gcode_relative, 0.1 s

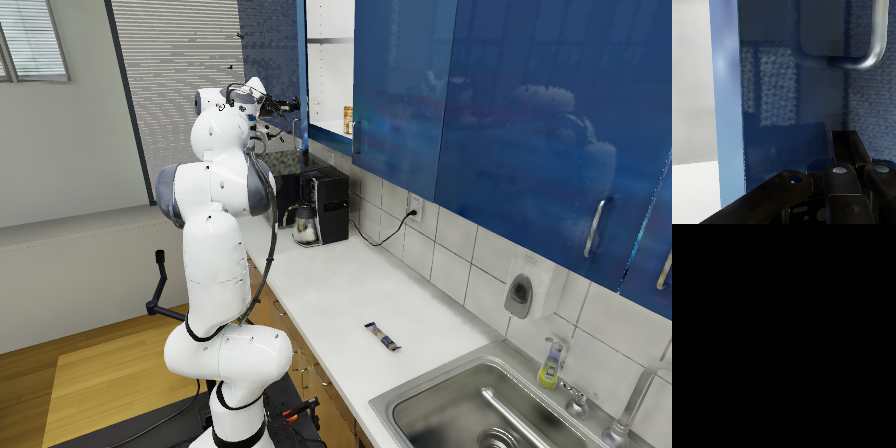R 402 605 766, 95 29 -12, -29 96 0, 0. Camera -70 -620 941, 41 81 -42, 89 -45 0

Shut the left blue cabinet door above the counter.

G91 G1 X14.0 Y-4.5 Z-0.2 A-0.1 B0.2 C0.5 S0.0
